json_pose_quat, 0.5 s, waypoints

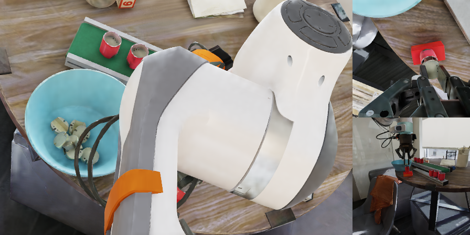R 494 -259 92, -6 0 -100, 47 -88 -3, 23. Camera 298 0 711, 40 -34 -85, -14 -94 31
{"arm": {"position": [0.494, -0.259, 0.092], "rotation": [0.006, -0.969, -0.245, 0.028], "gripper": 0.023}}

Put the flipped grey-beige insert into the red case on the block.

{"arm": {"position": [0.491, -0.258, 0.092], "rotation": [-0.002, -0.970, -0.241, 0.026], "gripper": 0.000}}
